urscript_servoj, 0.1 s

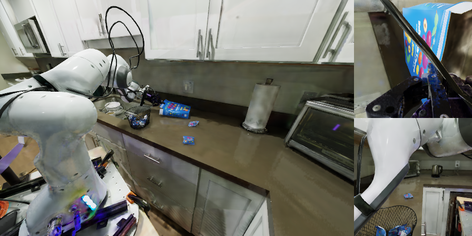R joints 41 65 12 -57 -76 90 37, 666 365 91, 56 -74 -38, -22 31 -93, 7. Camera 49 -421 448, 63 63 -45, 71 -70 1
servoj([0.7159, 1.1412, 0.2041, -1.0005, -1.3301, 1.5681, 0.6486])
rq_move(234)

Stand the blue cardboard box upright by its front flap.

servoj([0.6333, 0.9027, 0.2398, -1.2890, -1.3105, 1.6643, 0.6406])
rq_move(235)
